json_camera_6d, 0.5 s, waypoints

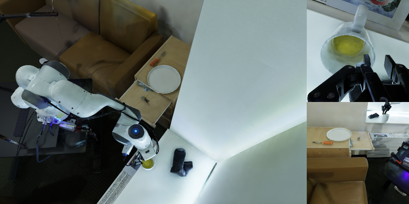R -24 298 1157, 15 49 86, 33 -84 42, 30. Camera 1354, -1 -46 -89
{"arm": {"position": [-0.024, 0.298, 1.157], "rotation": [-0.931, -0.221, 0.291, 0.332, -0.844, 0.422], "gripper": 0.030}}

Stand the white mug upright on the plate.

{"arm": {"position": [-0.019, 0.315, 1.181], "rotation": [-0.922, -0.224, 0.316, 0.349, -0.833, 0.428], "gripper": 0.030}}
